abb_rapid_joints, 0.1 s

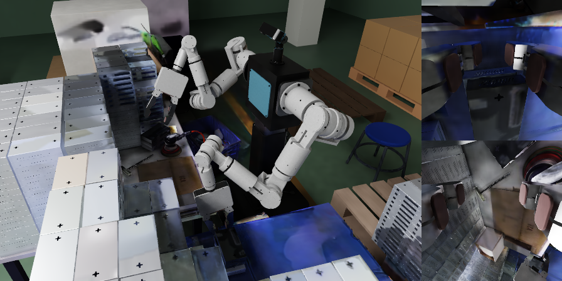R joints 158 -113 -74 -106 157 -137 -99, 551 -287 332, 50 22 -84, -86 18 -47, 101. L joints -115 -91 124 -103 -24 132 49, 391 323 36, -19 1 -98, -97 12 19, 51. Camera 779 1245 1228, -28 -78 -56, -94 34 0
T_ROB_R: MoveAbsJ [158.4,-112.9,-73.6,-106.0,156.8,-137.4,-98.8], vmax, fine, tool0;
T_ROB_R: g_MoveTo 101.0;
T_ROB_L: MoveAbsJ [-114.6,-91.1,124.1,-103.1,-24.4,132.2,49.1], vmax, fine, tool0;
T_ROB_L: g_MoveTo 51.0;

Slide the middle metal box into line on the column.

T_ROB_L: MoveAbsJ [-114.5,-91.2,124.8,-102.8,-23.9,132.0,49.3], vmax, fine, tool0;
T_ROB_L: g_MoveTo 50.3;
